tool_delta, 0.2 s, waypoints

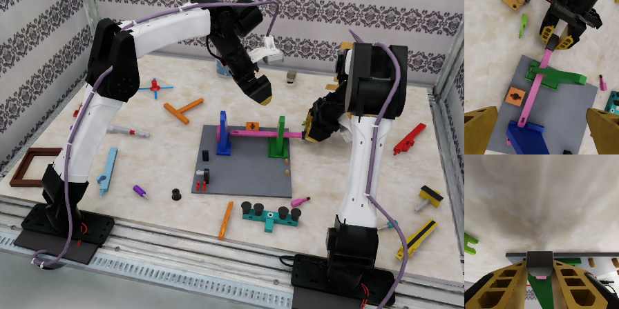R 202 715 804, -49 87 3, -7 -1 -100, 22. L 63 591 818, 50 86 -6, 28 -22 -93, 92. Camera 755, 0 70 71, 100 1 0

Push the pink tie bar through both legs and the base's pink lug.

R497499503500501500478 L500500500500500500501
